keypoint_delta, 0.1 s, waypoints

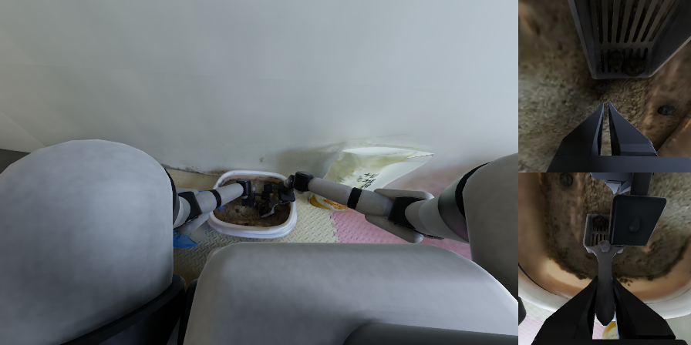R 121 626 403, -17 99 2, -3 -2 100, 21. L -39 715 427, 7 100 -1, -1 -1 -100, 8. Base. Camera 753, 1 72 69, 100 -1 0

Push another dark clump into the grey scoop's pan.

R502500504500499521501500478 L502500501500500497500500507 B500500500
